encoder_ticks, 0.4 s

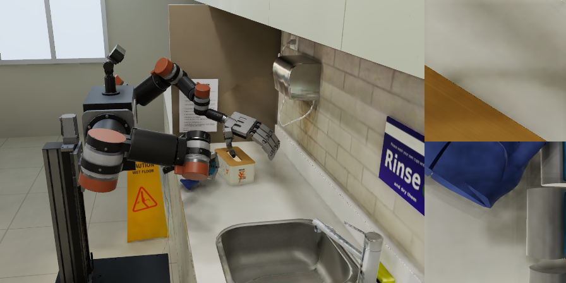R joints -15 94 140 103 148 66 118, 343 -19 17, -3 -4 -100, -94 -34 4, 0, tips -100 -77 127, -86 -91 120, -50 -87 90, -26 -103 87. L joints -40 109 -154 67 -50 -30 106, 578 34 117, 18 35 -92, 97 -21 11, 144, tips -104 36 147, -158 206 126, -126 220 127, -95 235 127. Camera 173 -1768 840, 13 93 -34, 99 -14 0
1876,3120,3635,3215,3729,2799,3386,0,-100,-77,127,-86,-91,120,-50,-87,90,-26,-103,87,1592,3286,301,2806,1483,1704,3251,144,-104,36,147,-158,206,126,-126,220,127,-95,235,127

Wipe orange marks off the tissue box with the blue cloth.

1889,3119,3641,3223,3739,2797,3385,0,-100,-76,127,-86,-91,121,-50,-86,89,-26,-103,87,1592,3286,301,2806,1483,1704,3251,144,-104,37,147,-158,207,126,-126,220,127,-95,236,126
